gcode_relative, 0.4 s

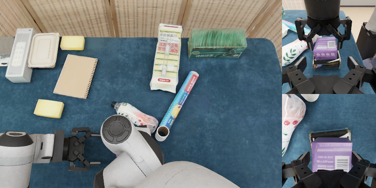R 317 21 77, 0 1 -100, -100 -6 0, 83. L 304 112 121, 5 -88 -47, -100 -5 0, 85. Camera 222 -34 865, 37 0 -93, 1 -100 1

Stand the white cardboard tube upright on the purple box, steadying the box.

T1 G91 G1 X0.0 Y0.1 Z0.4 A0.0 B0.0 C0.0 S85.0
